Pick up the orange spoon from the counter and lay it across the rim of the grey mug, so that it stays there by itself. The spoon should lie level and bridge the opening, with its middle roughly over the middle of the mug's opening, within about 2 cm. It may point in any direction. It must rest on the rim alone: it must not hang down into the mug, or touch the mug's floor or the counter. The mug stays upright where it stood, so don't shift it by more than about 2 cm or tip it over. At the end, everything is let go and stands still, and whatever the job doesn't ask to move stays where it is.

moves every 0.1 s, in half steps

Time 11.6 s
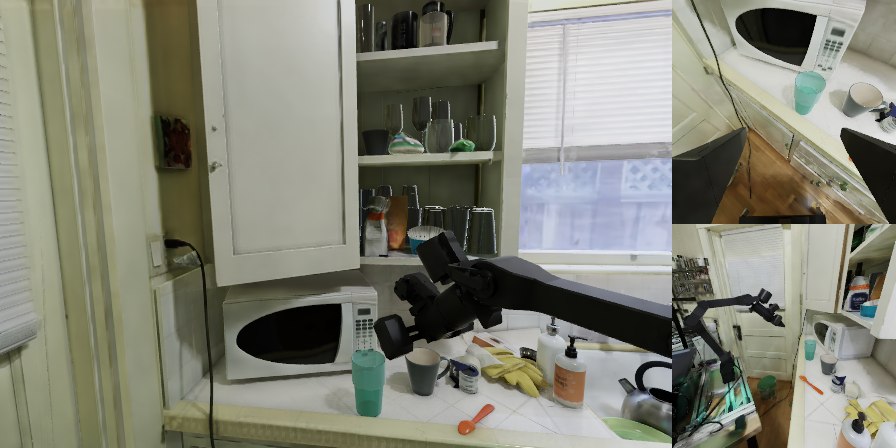C506 R529573395463566566587500549087

R504504506498504500500
R512518526492516502500
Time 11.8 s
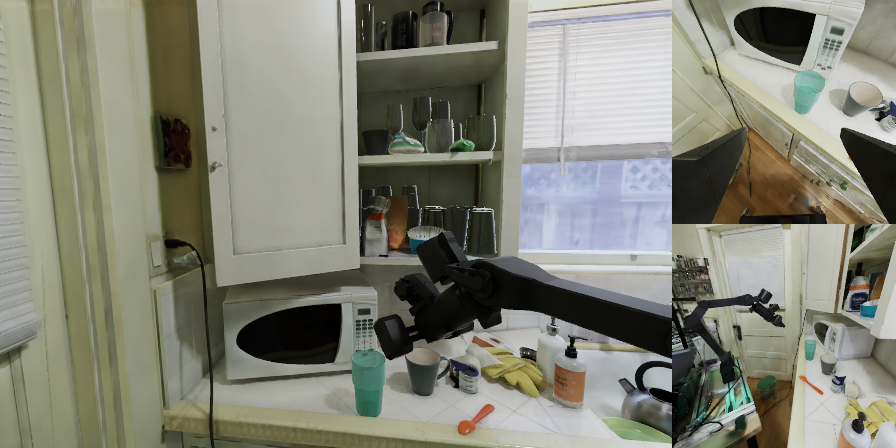C506 R530574396465567566588500547086

R523536550484532504500
R541558573476546504500
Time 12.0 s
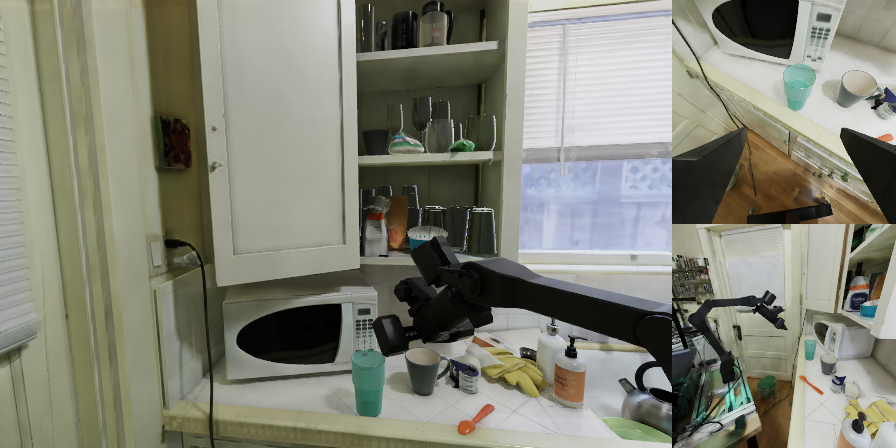C506 R533578402473570566594504535086

R556574587472558506500
R572590593470570505500
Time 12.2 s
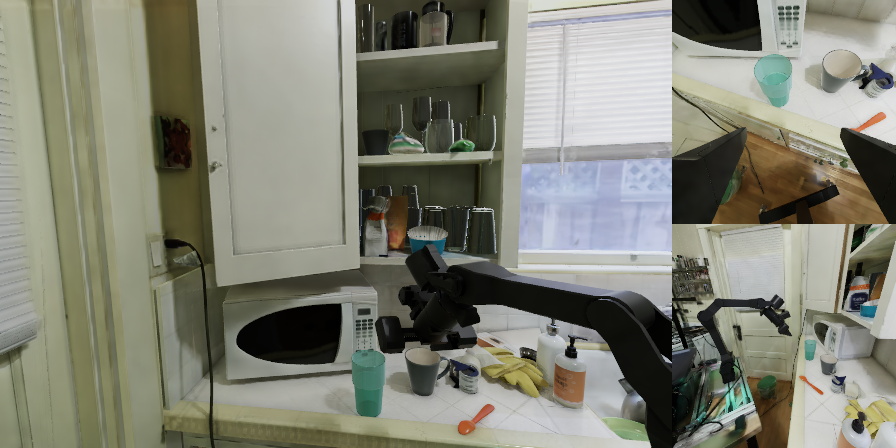C506 R539586411486577563599508513086

R586602594470578505500
R598612588472582504500
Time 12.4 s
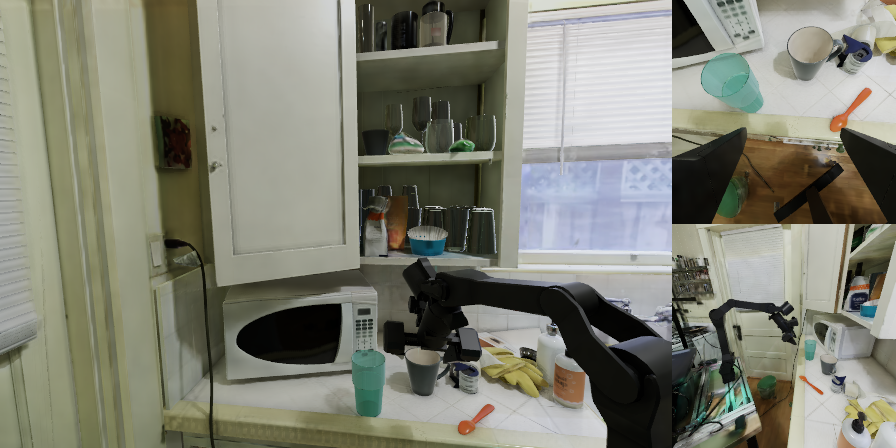C506 R548597420502583556598509484086

R609620576476582502500
R611620562480580500500
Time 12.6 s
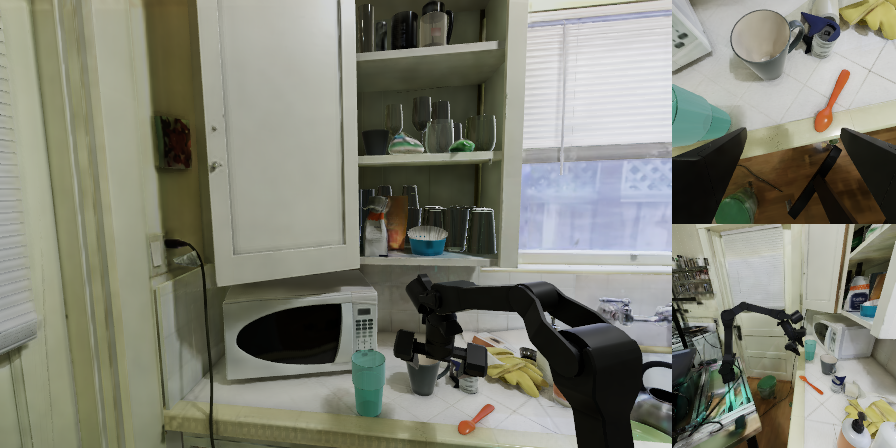C506 R560610426517587546590506456086

R609618546484574498500
R601604532488566496500
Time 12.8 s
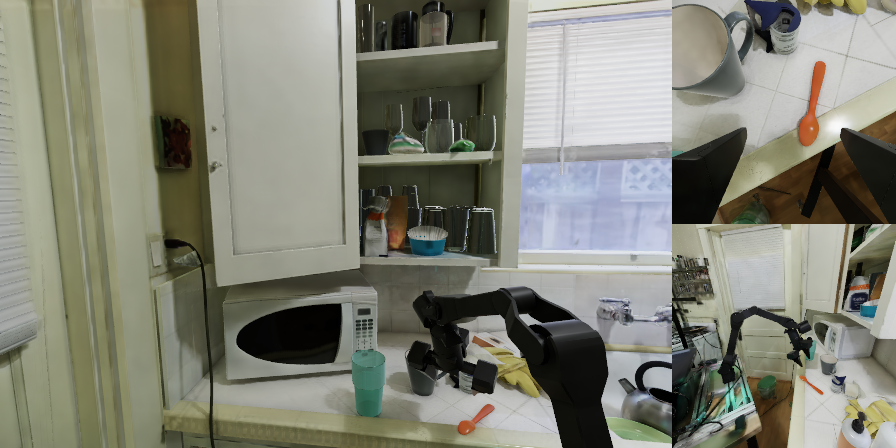C506 R570621430529589536576502435086

R588590518490554496500
R566566509494540496500
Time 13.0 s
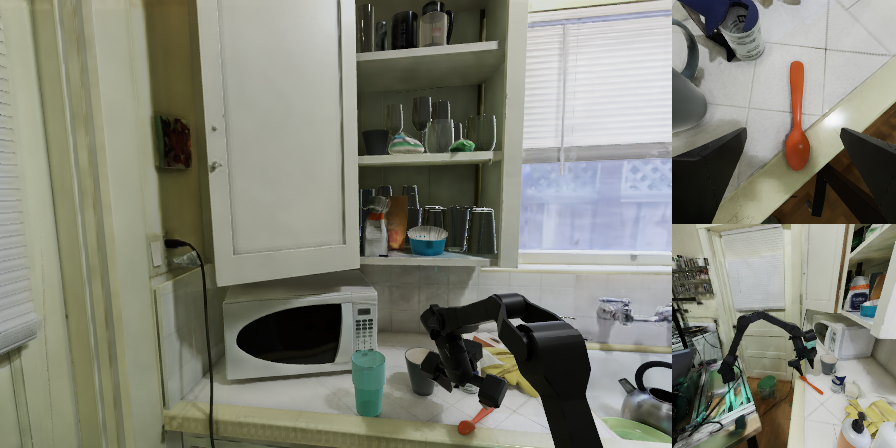C506 R579630431537589527563498422086

R538540505496524496500
R514516502500510498500
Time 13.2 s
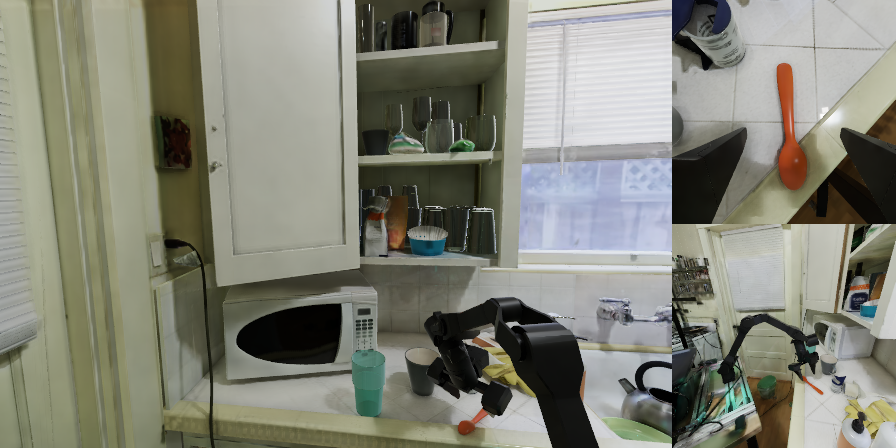C506 R582633431540589523557496418086

hold
hold
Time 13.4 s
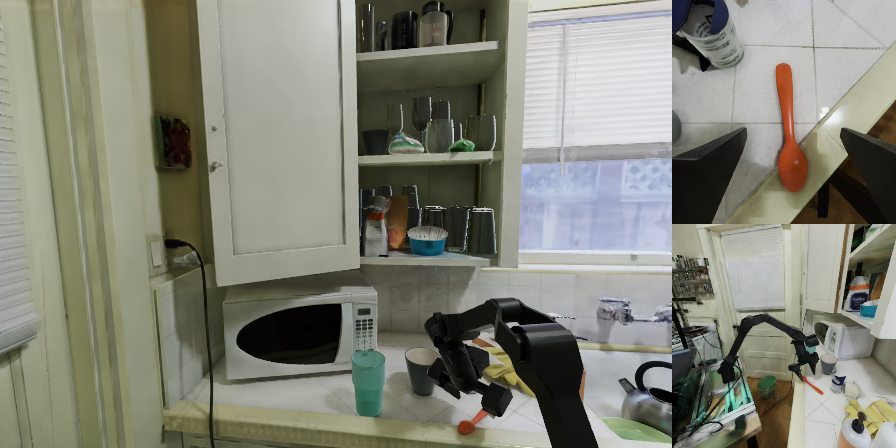C506 R582634432540589524557497418086

hold
hold
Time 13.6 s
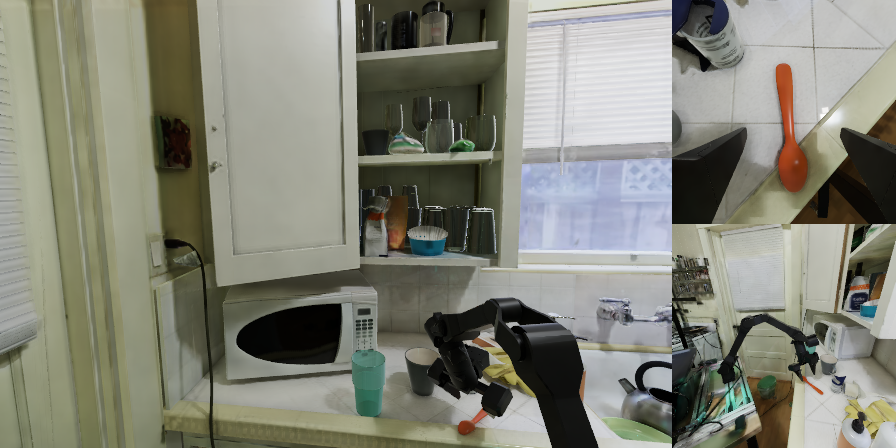C506 R582634432540589524557497418086

R506504506500496500460
R510510512502494498460
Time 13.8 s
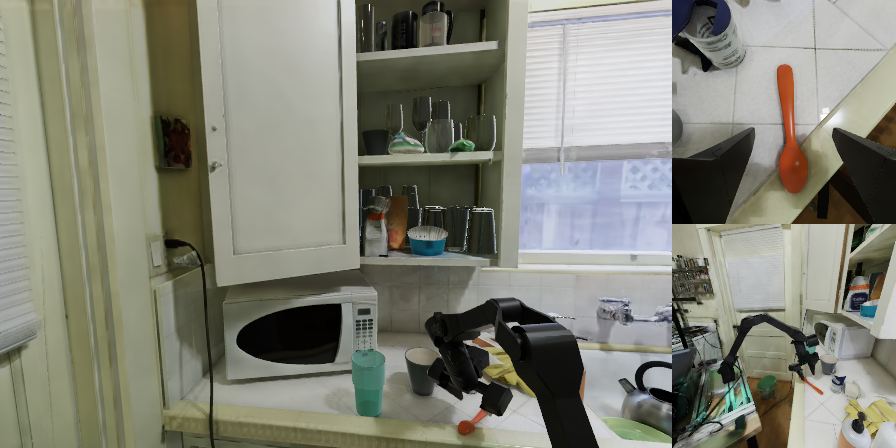C506 R583634432540588525558497419061

R514514512502494498466
R512514508500494498488
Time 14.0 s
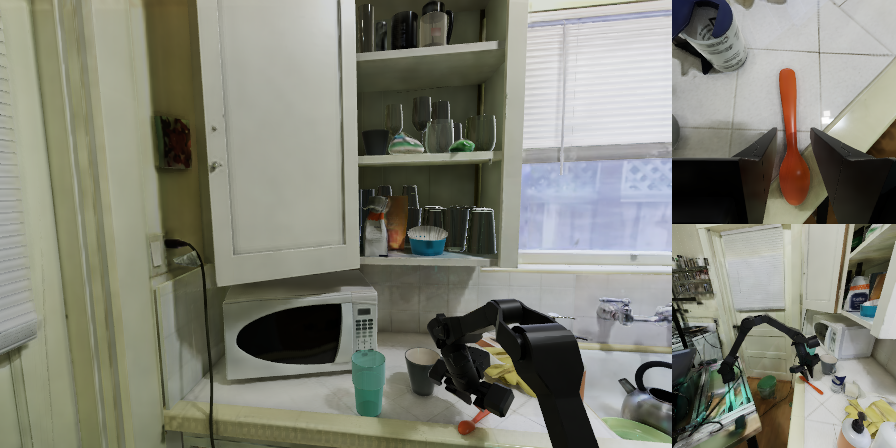C506 R584635434540588526560497420035

R510512506500494498507
R508512508
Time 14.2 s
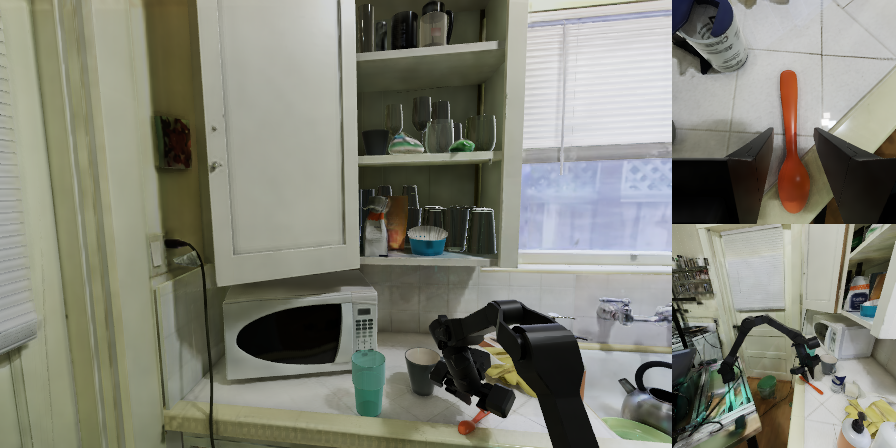C506 R585636434540588527561497421037

R508512508500496498500
R506512506
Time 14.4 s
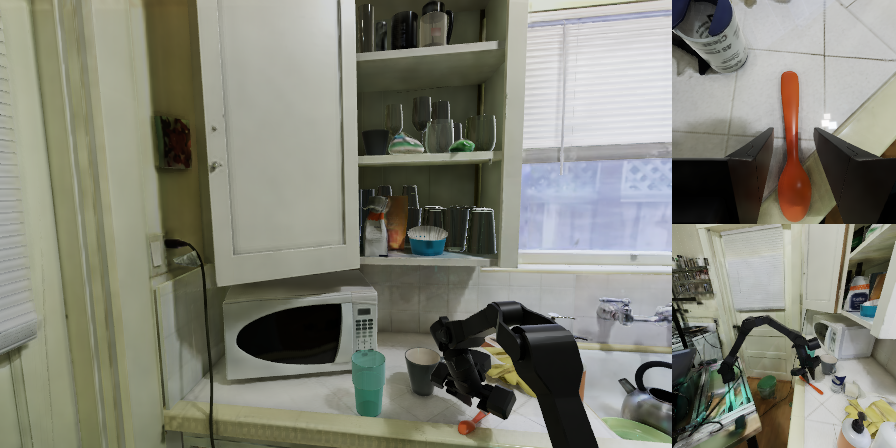C506 R585637435540588527562496422036

R504510504502496498500
R506510504
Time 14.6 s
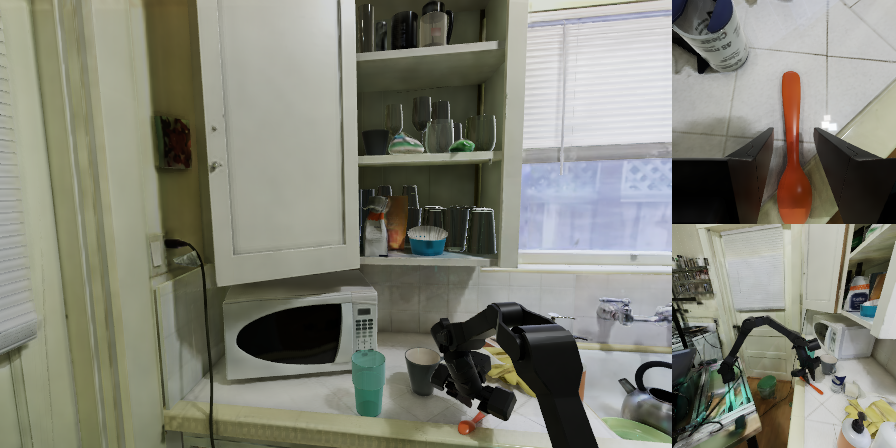C506 R586639435540587528563496422036

R504508504
R504506502
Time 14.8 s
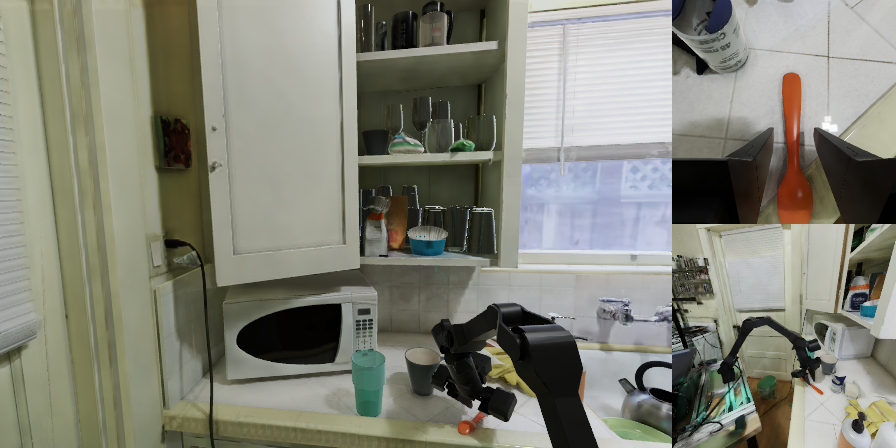C506 R586639436540587529563497423036

R504508500
R504508502
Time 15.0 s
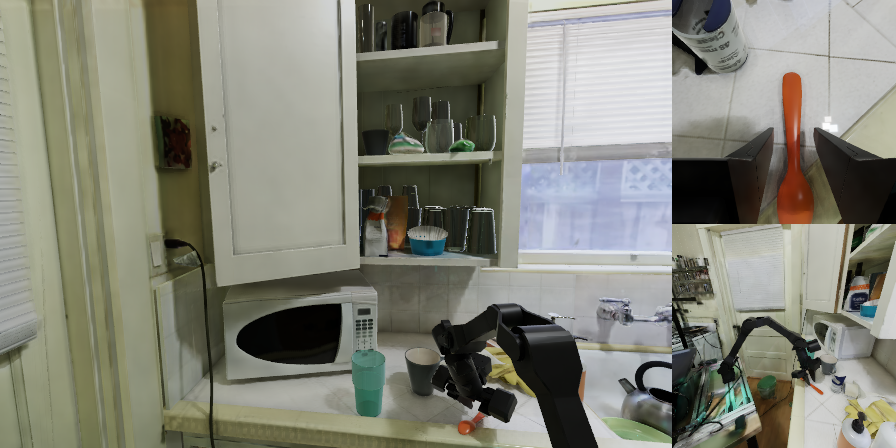C506 R586640436540587529563497423036

R502510502500498500500
R502512502
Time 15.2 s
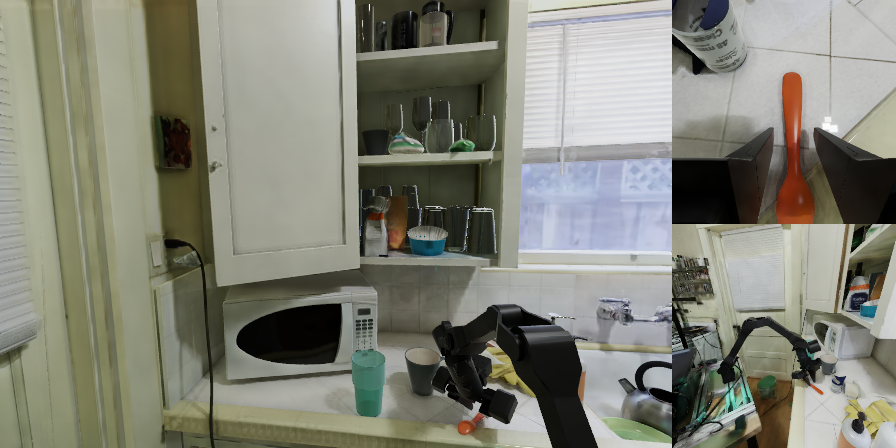C506 R587641436540587529564497423036

R502510502
R504508502
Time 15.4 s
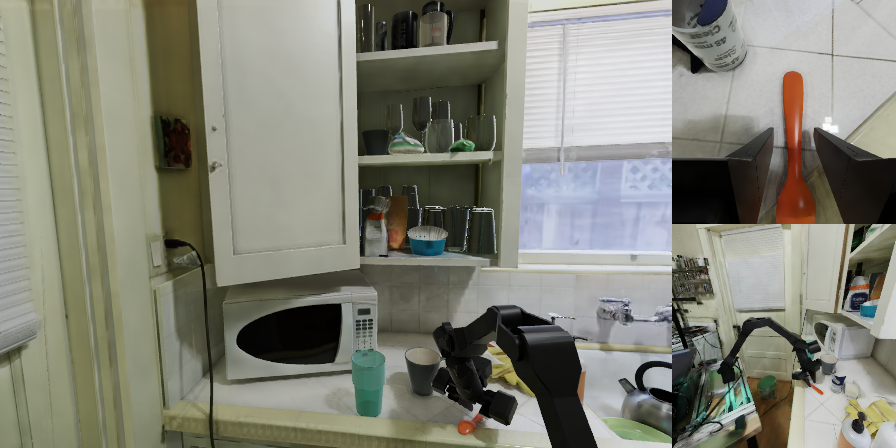C506 R587642436540587529564497423036

R504510502
R502510500
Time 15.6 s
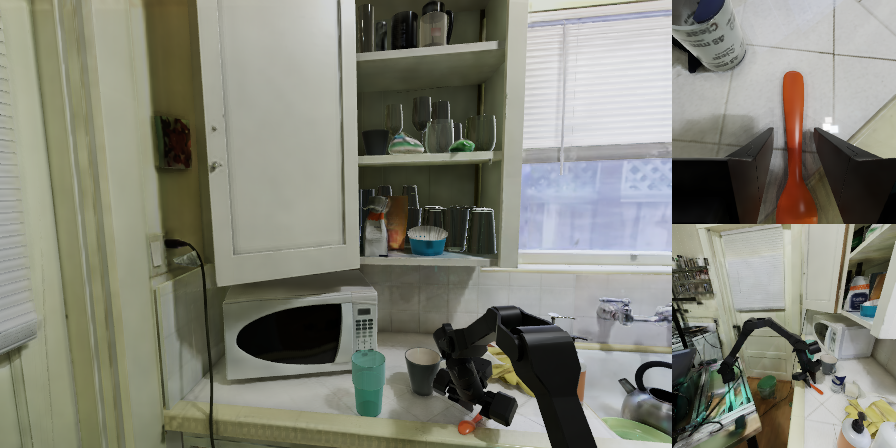C506 R587642436540587529564497423036

R502508500
hold
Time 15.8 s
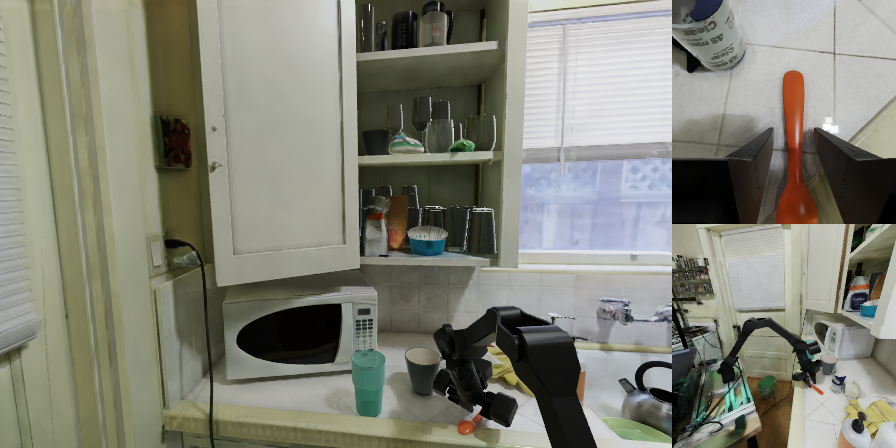C506 R587643436540587529564497423036

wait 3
R500502500500500500492
R500500500500500500492
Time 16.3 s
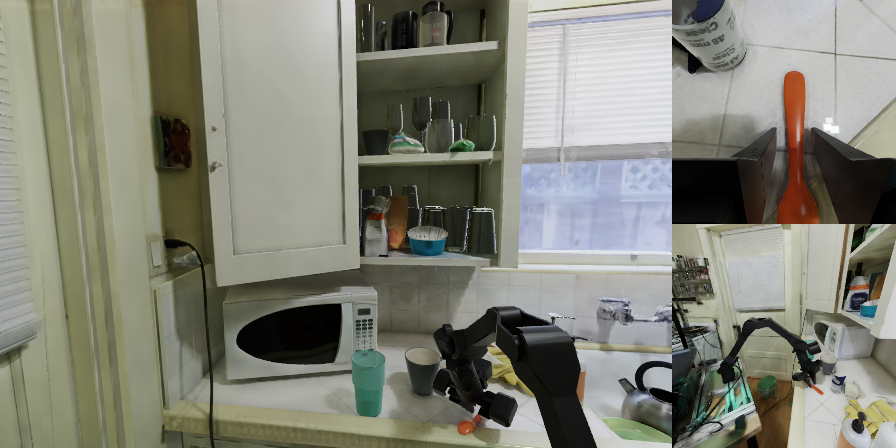C506 R587643437540587530564497423028

R500502500498500500488
R500500498498500500494
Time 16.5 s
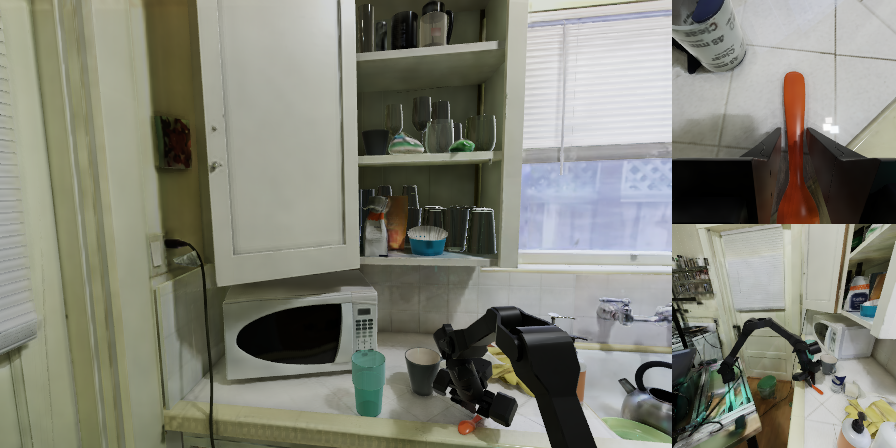C506 R587643437540587529564497423020

R500500498500500500488
R500500498500500500493
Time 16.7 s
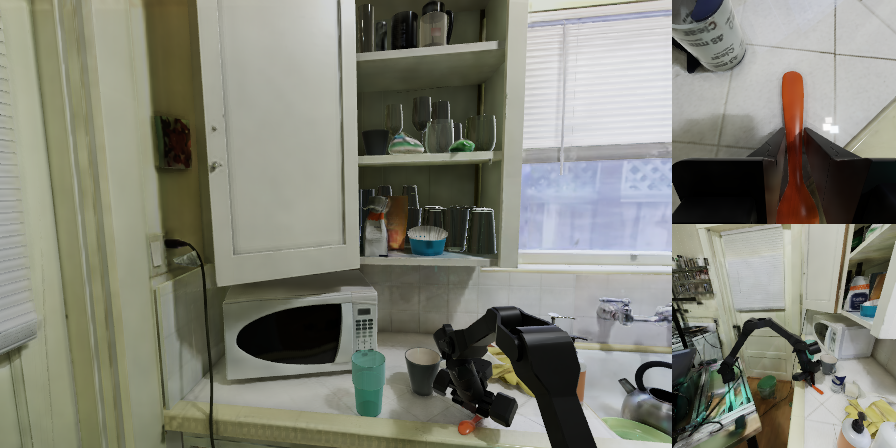C506 R587643437540587530564497423015

R500500500500500500484
R500498500500500500486
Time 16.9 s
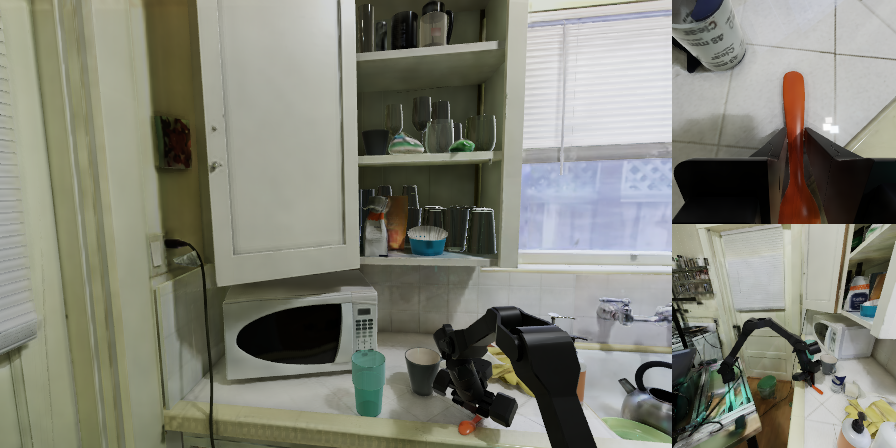C506 R587643437540587529564497423013

R500486500500500500487
R500476500500498500487
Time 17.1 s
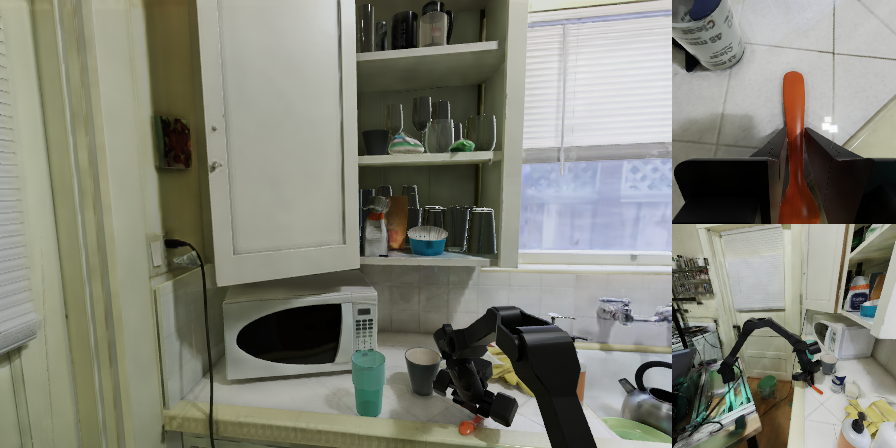C506 R587642436540587529564496423013

R500468502500498500487
R498464504
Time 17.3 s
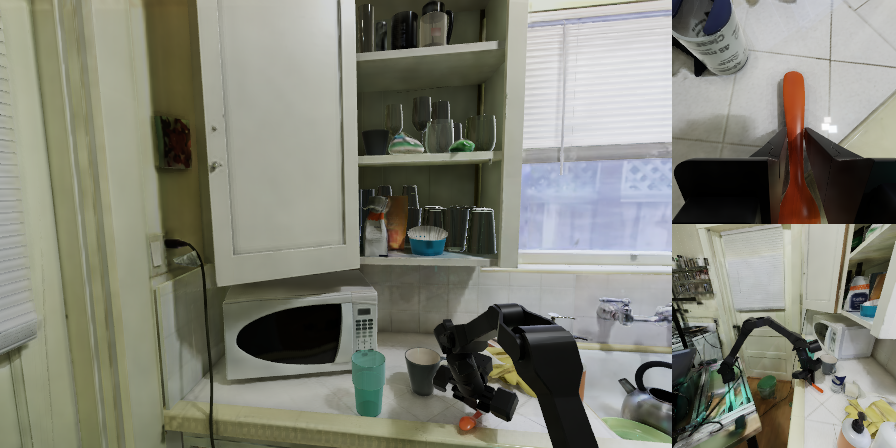C506 R587639436539587529565496424013

R498464504
R498466504
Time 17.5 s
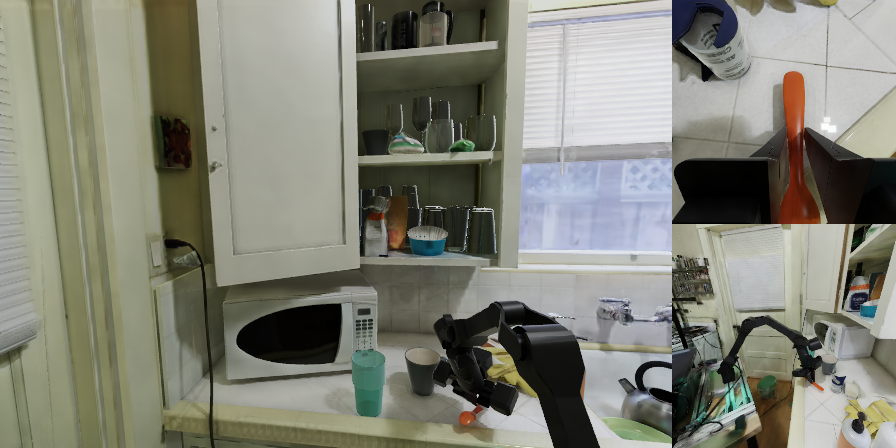C506 R587636437539587529565496424013

R500470502
R498470502502496500490
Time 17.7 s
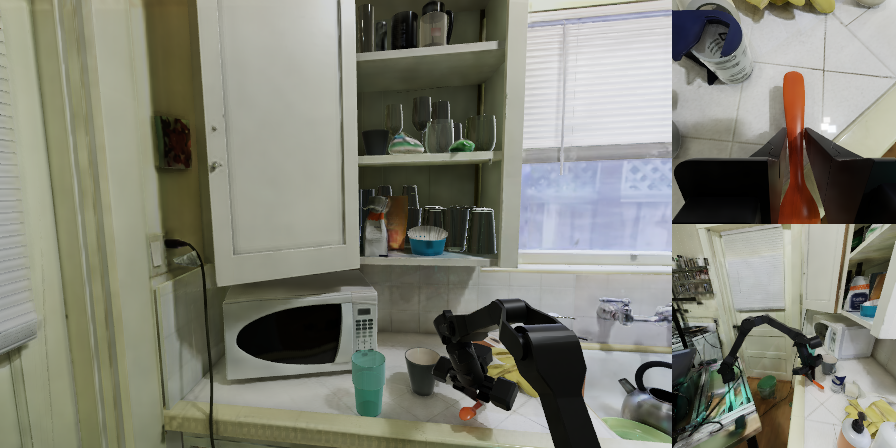C506 R587633437539587529565496424013

R498468504502492500490
R498466504502490500490
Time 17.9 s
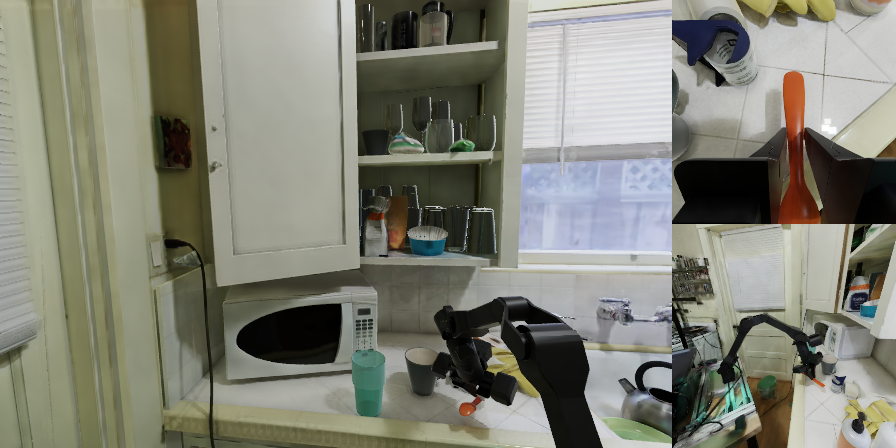C506 R587630437538587530567496426013

R498466504500490500490
R498468504500490500490
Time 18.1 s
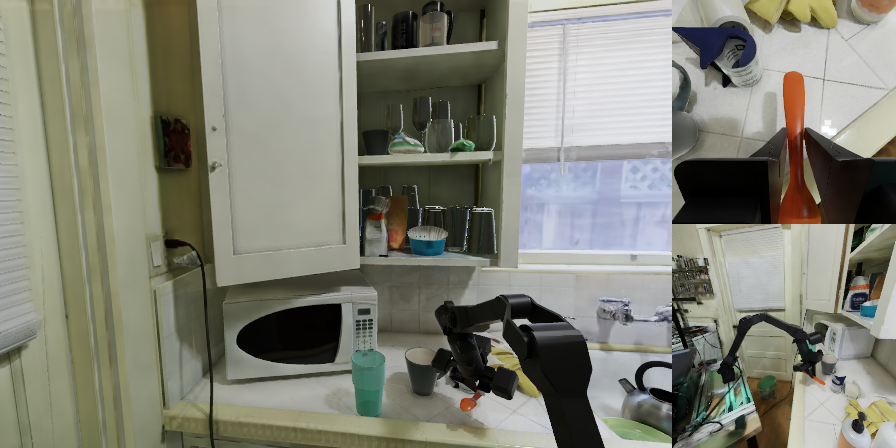C506 R587627437537587531570496428013

R496466504502490500490
R498466504502492500490
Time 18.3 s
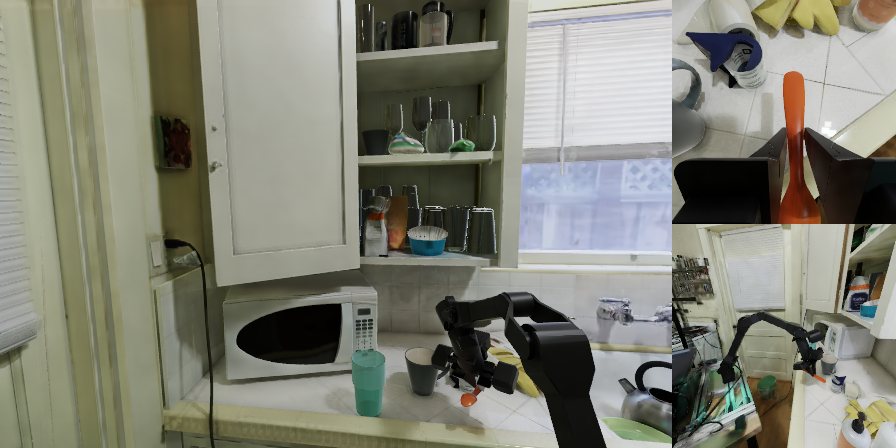C506 R586625438536587533572496431013

R494468506502492500490
R492468508500490500490
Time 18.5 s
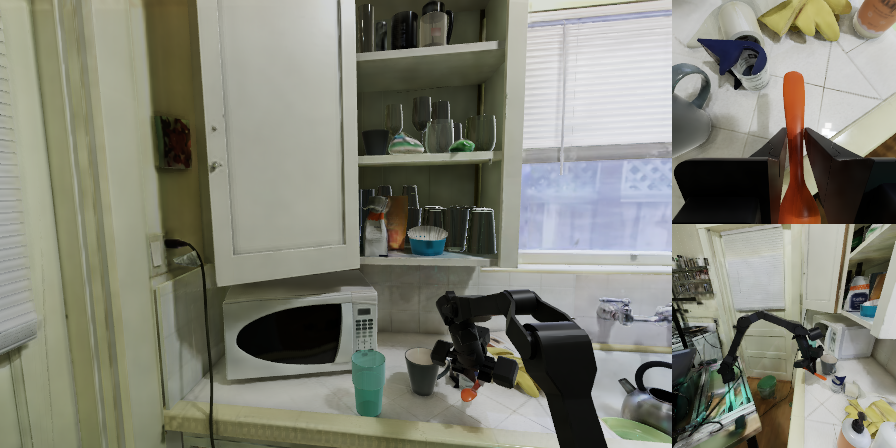C506 R586622438535587534574497432013

R492468510500490500490
R492466510502490500490
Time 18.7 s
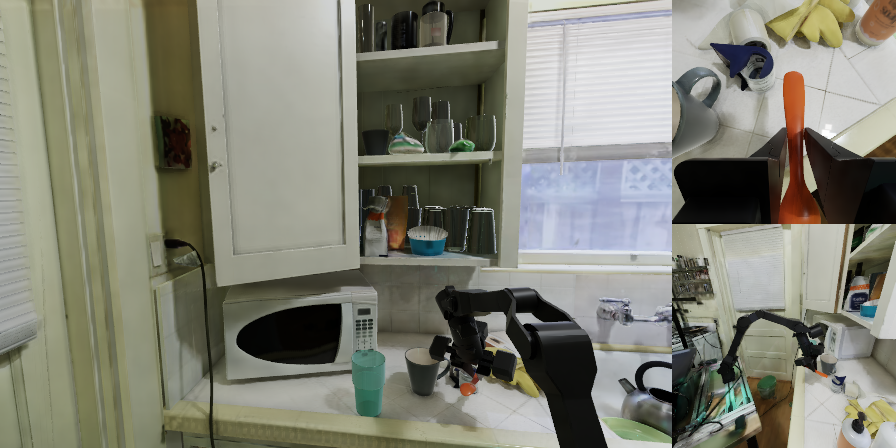C506 R585619439534588534576496435013

R492470510502490500490
R492470508502490500490
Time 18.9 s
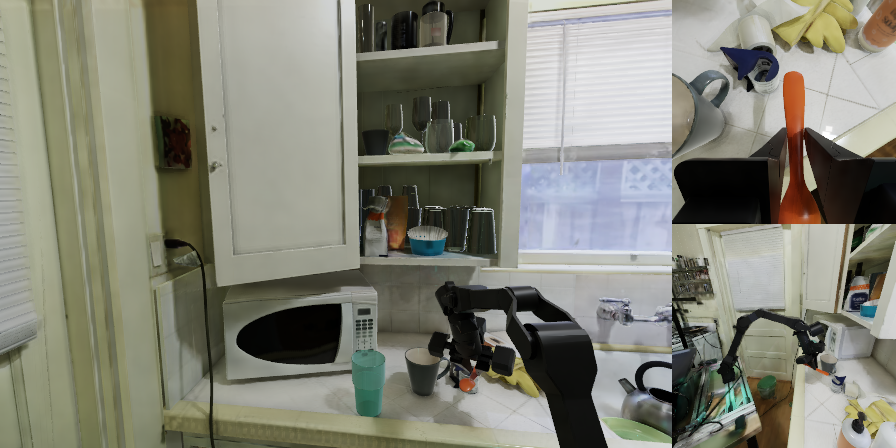C506 R585617440533588536578497437013

R492468508502492500490
R494480506
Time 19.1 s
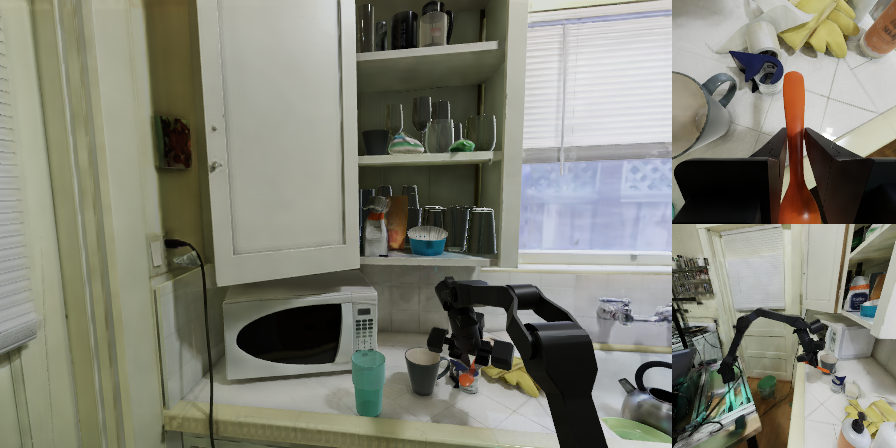C506 R584614441531587537580497440013

R498492502
hold
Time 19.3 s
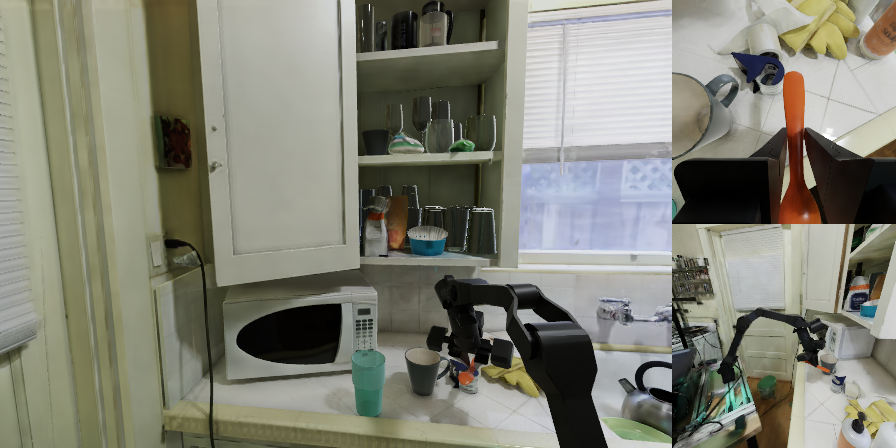C506 R584613441531588537580497440013

hold
R500496502
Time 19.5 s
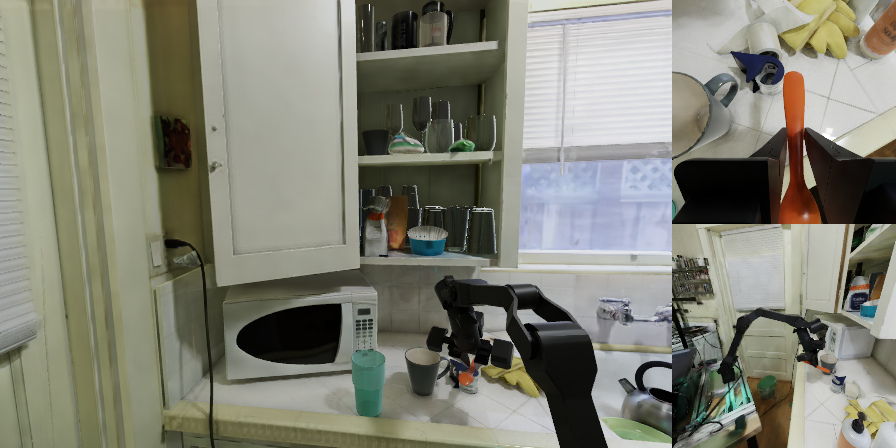C506 R584613441531588537580497440013

R500496502
R500496502
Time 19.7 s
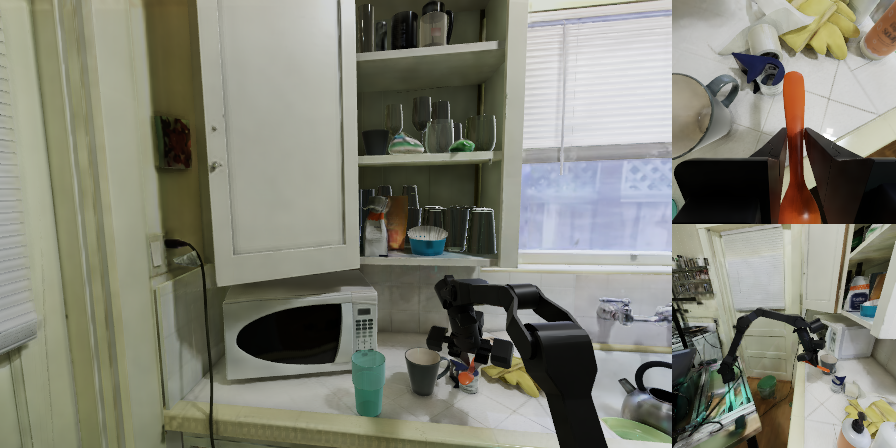C506 R584613441531587537580497440013

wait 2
R494498508500494500490
R480500524500482502490
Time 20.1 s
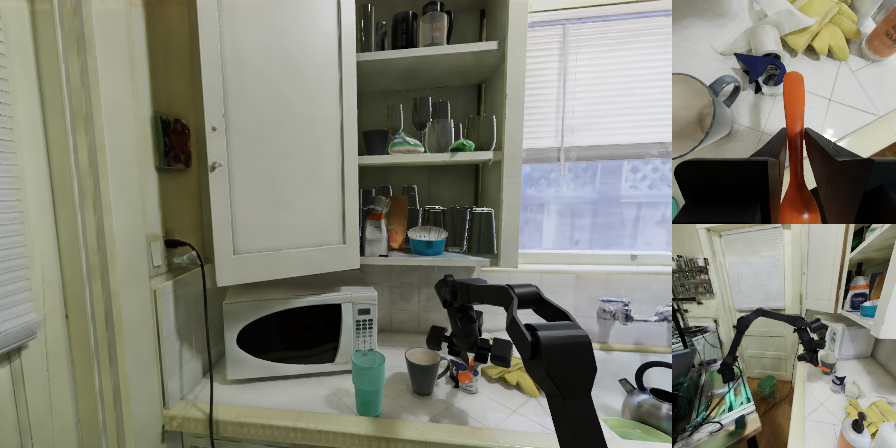C506 R583613442530587538582497442013

R461500545500466502490
R445500563502452502490
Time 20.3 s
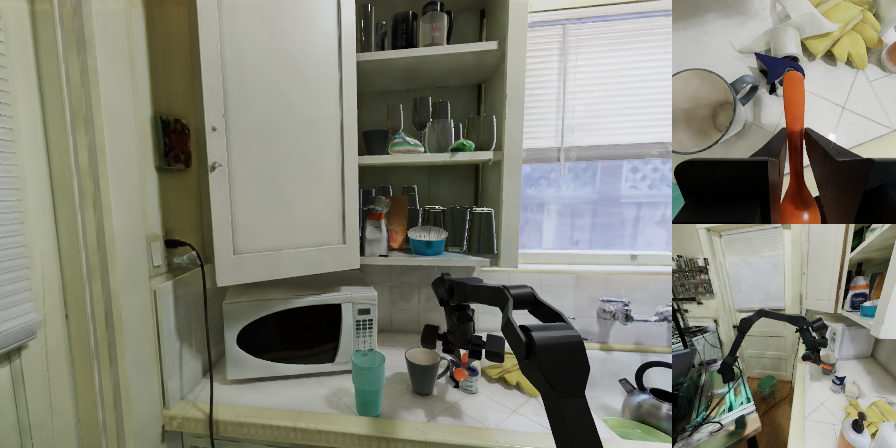C506 R579613447524588542588498453013

R435496573506442500490
R427496575510438498490
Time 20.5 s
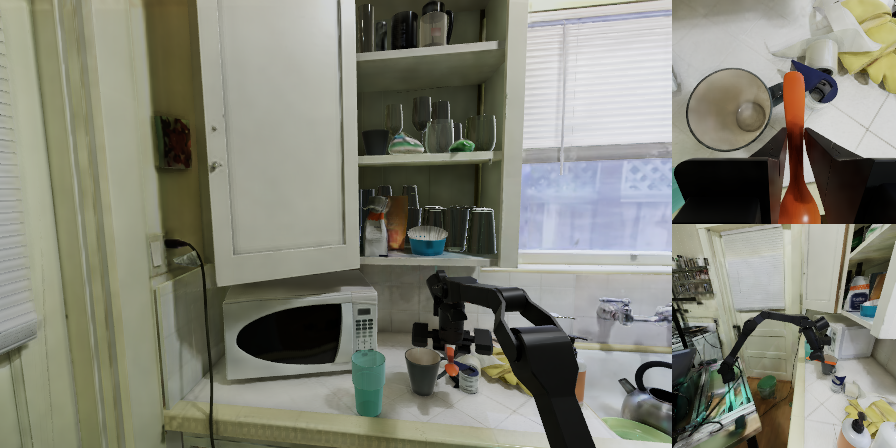C506 R572613455514587548596500473013

R427494569512438498490
R435494559512446496490
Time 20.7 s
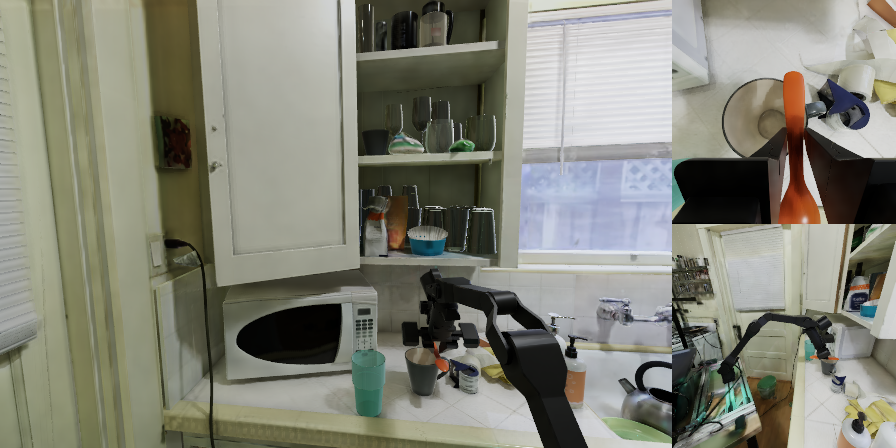C506 R565613461503585553600500494013

R449494545510458496490
R468496527506472498490
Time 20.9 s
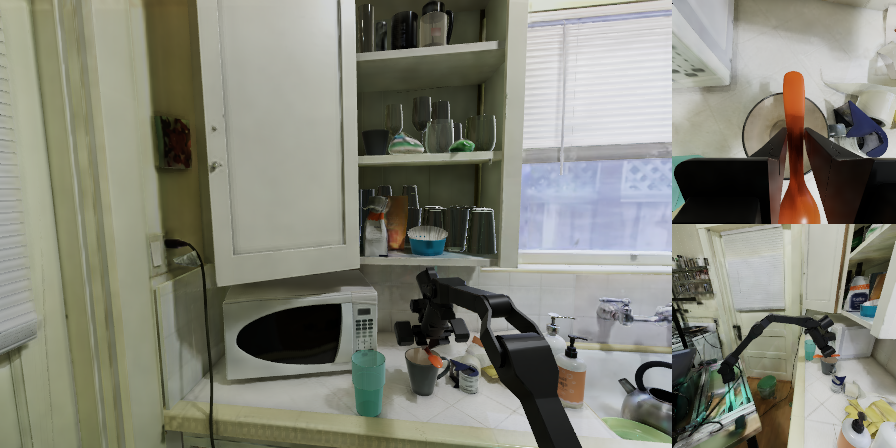C506 R560612466497583555600499507013

R486498512502488500490
hold
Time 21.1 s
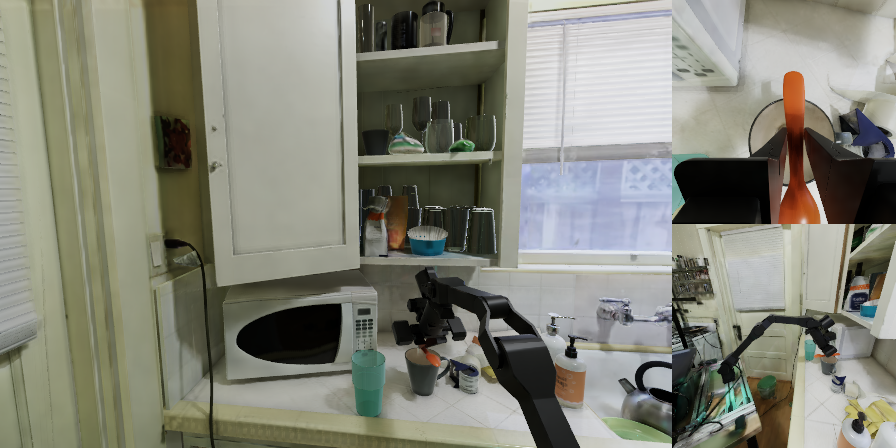C506 R559612466494583555599500511013

hold
hold
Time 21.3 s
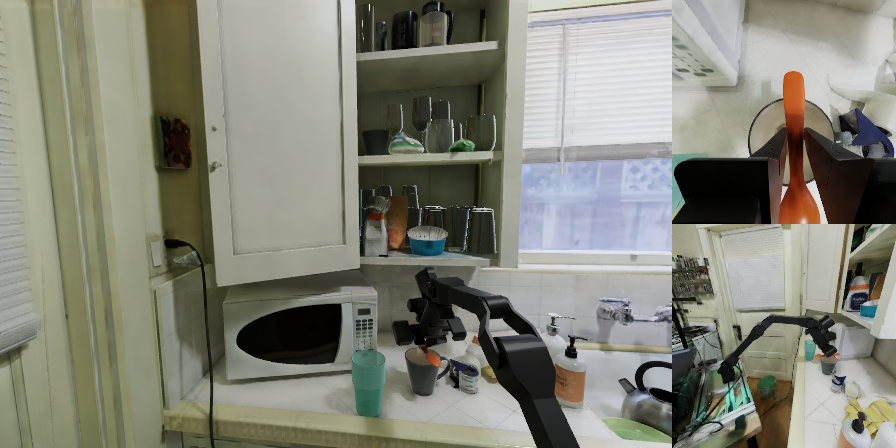C506 R559612466494583555599500511013

hold
R500506502
R500508504
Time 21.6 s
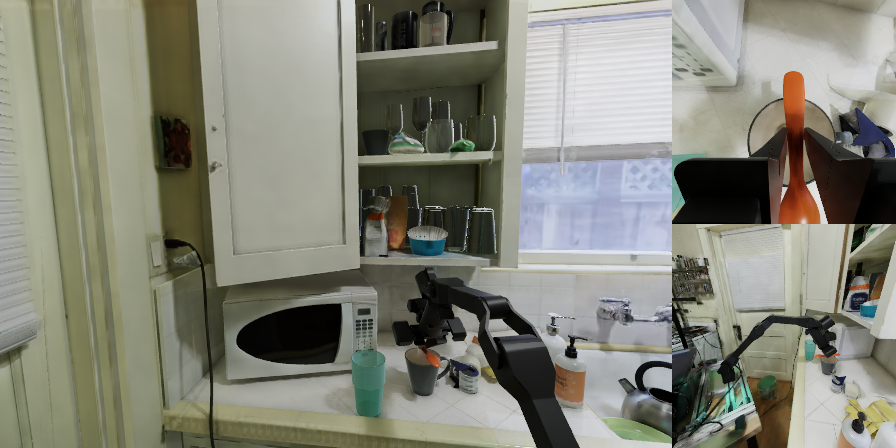C506 R559613467495583555599500510013

R498510506
R498510504
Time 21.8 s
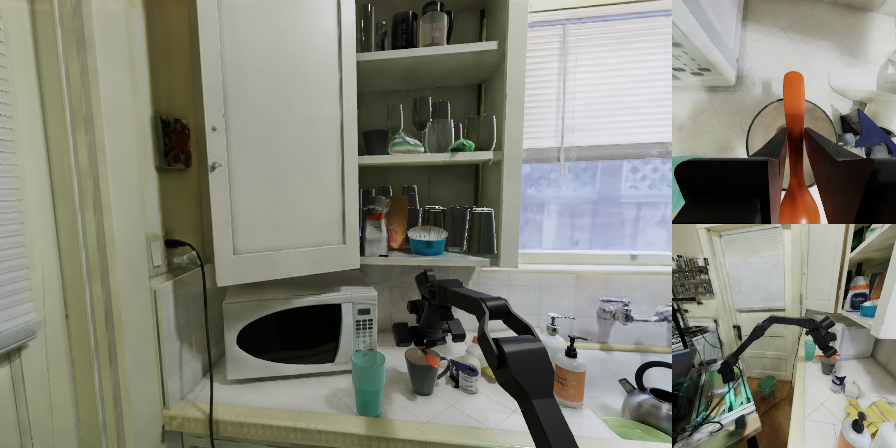C506 R559614467495583555599500510013

R498506506
R500506504
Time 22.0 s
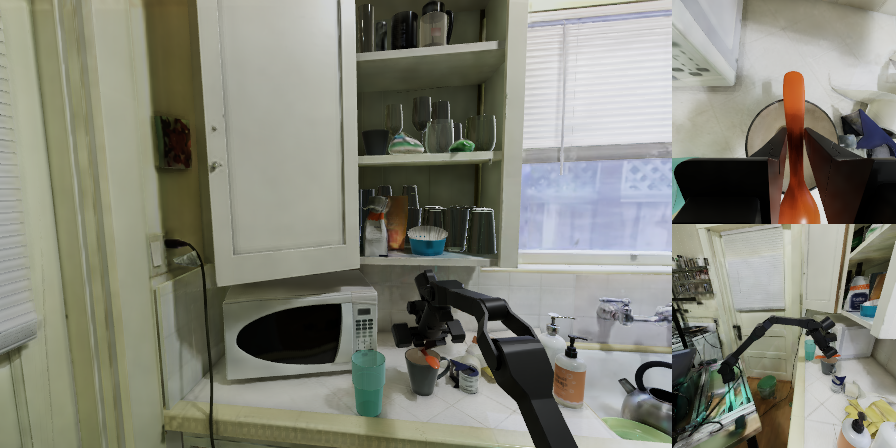C506 R559615468495583555599500510013

R500508504
R500508502
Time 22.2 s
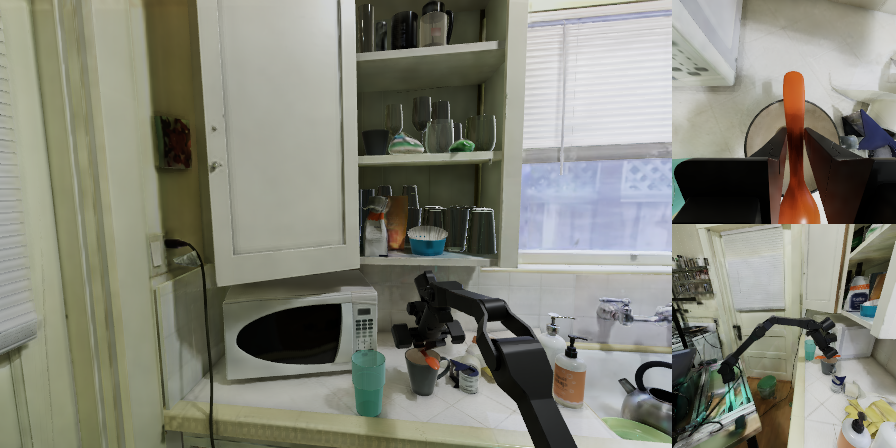C506 R559615468495583555599500510013

R500510502
R500510502
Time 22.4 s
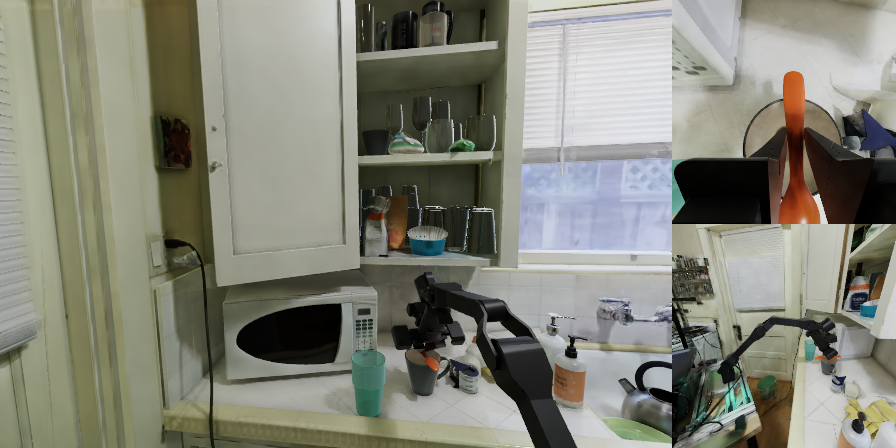C506 R559616468495583555599500510013

R500508502
R500510502
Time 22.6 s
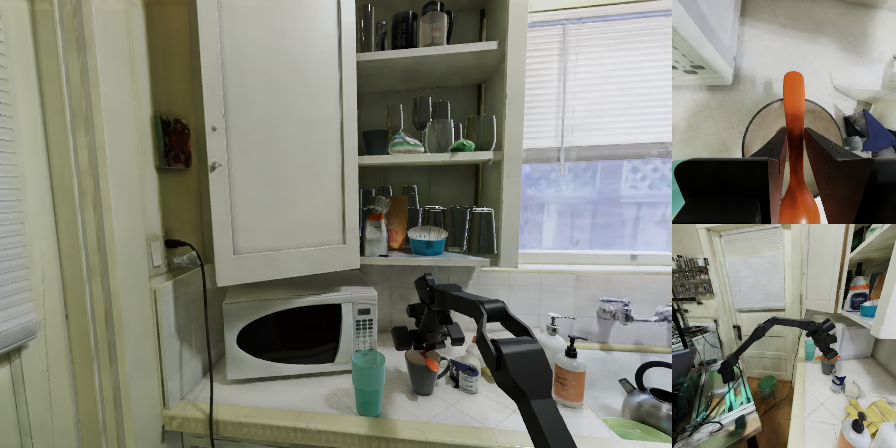C506 R559617468495583555599500510013

R500508500
R500504500
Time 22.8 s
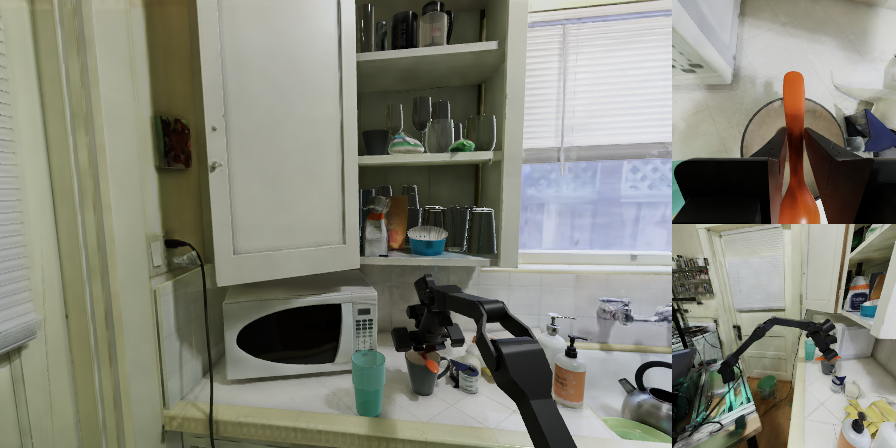C506 R559618468495583555599500510013

hold
hold
